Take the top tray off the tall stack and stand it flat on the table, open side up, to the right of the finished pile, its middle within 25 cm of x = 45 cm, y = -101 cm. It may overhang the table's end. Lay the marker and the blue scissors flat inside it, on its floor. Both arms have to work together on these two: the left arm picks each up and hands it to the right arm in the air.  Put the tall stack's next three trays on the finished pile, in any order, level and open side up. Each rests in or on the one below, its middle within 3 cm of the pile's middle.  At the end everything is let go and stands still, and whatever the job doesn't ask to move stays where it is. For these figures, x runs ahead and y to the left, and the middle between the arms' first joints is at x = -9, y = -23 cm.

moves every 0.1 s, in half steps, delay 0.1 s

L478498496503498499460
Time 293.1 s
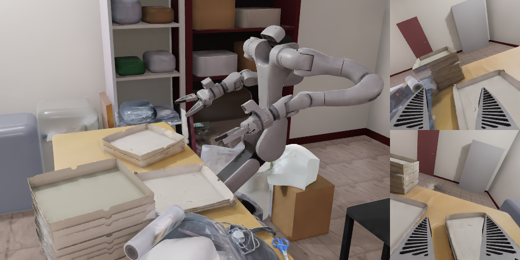C520 R480653760413537467455471585119e640617794 L524652639412535468479532592119e674592638

L458498491504496499460
L420486486504492501460
L393482478506490500469
L361466473506490502478
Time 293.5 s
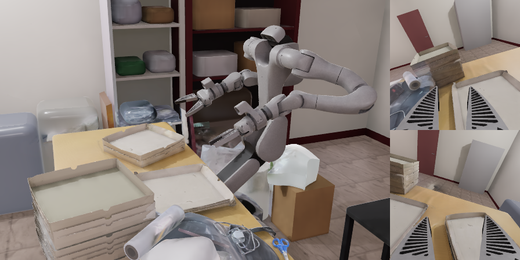C520 R480653760413537467455471585119e640617794 L516655638415540466476528593058e665604634

L345460463508486503500e300668472
L330456459508484503500e270662495
L314450460509484503500e246660538
L304446465511486504500e230644581
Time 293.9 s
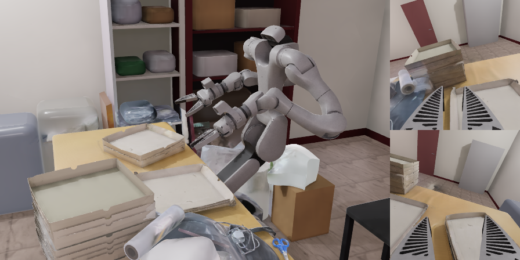C520 R480653760413537467455471585119e640617794 L495656632420545461468523592043e635630632

L305446476515486505500e237598596
L321452482516486504500e271538579
L345466482515486501500
L355474477513486500500
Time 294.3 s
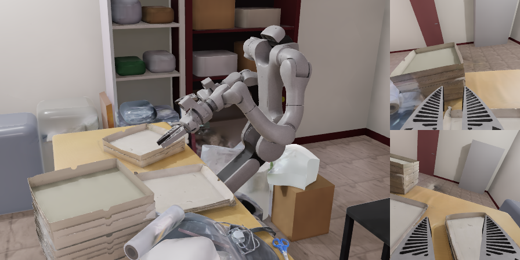C520 R480653760413537467455471585119e640617794 L461650626424549457459515590043e592646645

L358476476513486500500
L360482468513488500500e377436511
L360486464510490502500e389426507
L375500463508494501500
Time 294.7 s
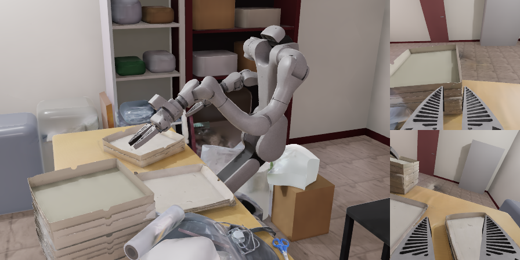C520 R480653760413537467455471585119e640617794 L434649619429553454450509586043e566636647

L391506454
L422506452
L445504457
L472500477
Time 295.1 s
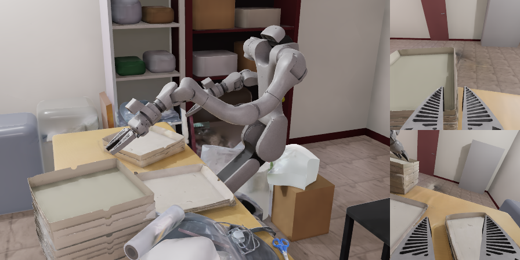C520 R480653760413537467455471585119e640617794 L415652613430555455449506586043e554624644

L490494488
L497494497
L499496497
hold
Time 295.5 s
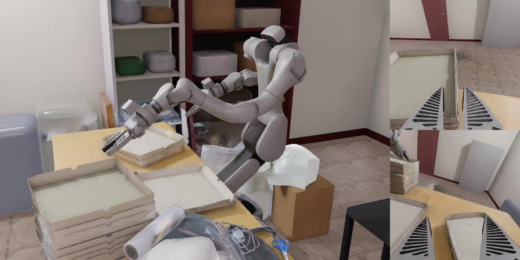C520 R480653760413537467455471585119e640617794 L413652611430555454449506586043e553621643

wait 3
L483512489500500500487
L469528480500500500487
L467540473500500500493
L471544475
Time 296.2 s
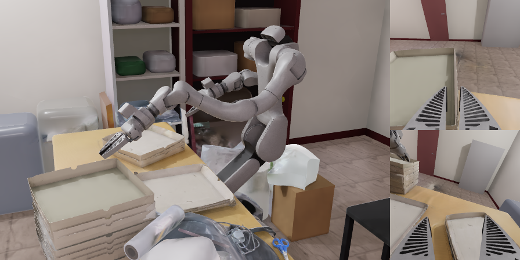C520 R480653760413537467455471585119e640617794 L408656609430554454449506586029e551618642

L481542482
L491538490
L497522497500498500471
L500508500500500500471
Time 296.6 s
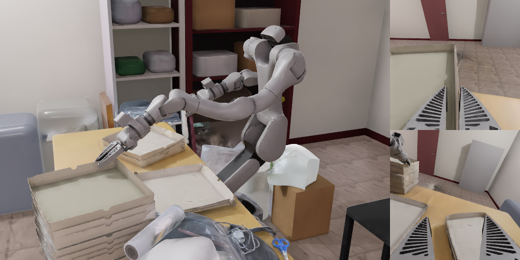C520 R480653760413537467455471585119e640617794 L405663605430554454449506586020e549615642

L499502502500500500490
hold
hold
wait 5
R494502500500500500460 L502480501
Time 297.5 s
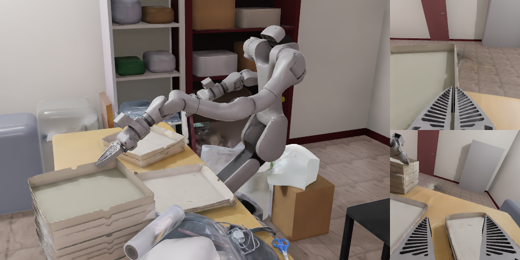C520 R480653760413537467455471585119e640618794 L405664605430554454449506586004e549616642

R487502500499498497460 L502460501
R480504501499498496460 L515450529502508501497
R474502501499498496475 L530454553502514501497
R468500499499496496484 L554484581500522500497
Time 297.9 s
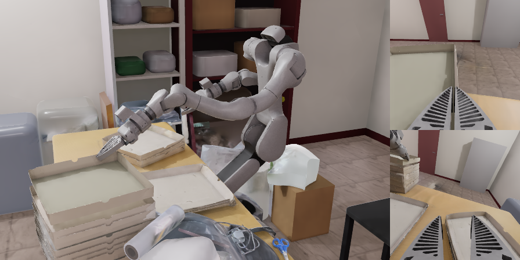C520 R478654761414539466454472584059e636623794 L407656609428554456451506587003e551617642

R463500497498496495500e442566513 L569504602501528498497
R456500497498496495500 L579516610501530498497
R452500497498494495500 L578514607499528497497
R447502500498494495500 L577514609501530498497
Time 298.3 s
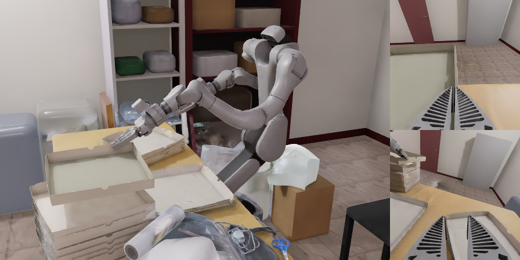C520 R471656761417542463450475583049e623636796 L419654629421553470469506595003e563629640

R443504498498494493500 L577510609501532498497e568530476
R439504497497494490500 L580510608501532498497e570518466
R437502498496492492500 L582510602498532499497
R436502500498492493500 L582510602496532499497
